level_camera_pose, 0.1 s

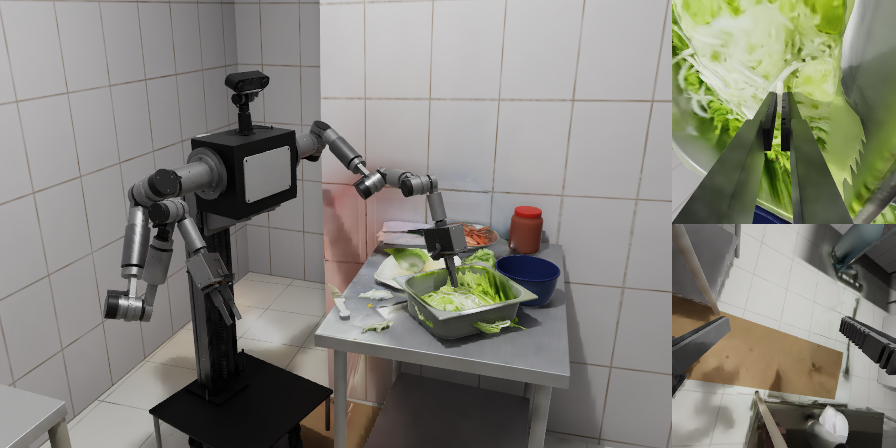R -260 733 1323, 47 80 -37, -7 -38 -92, 92. L 351 767 1588, 23 93 -30, -35 37 86, 5. Base. Camera 851, 0 34 94, 100 0 0
R435683581547580463493462408092 L588692647523593470465537586005 B500500500

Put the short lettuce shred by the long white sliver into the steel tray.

hold
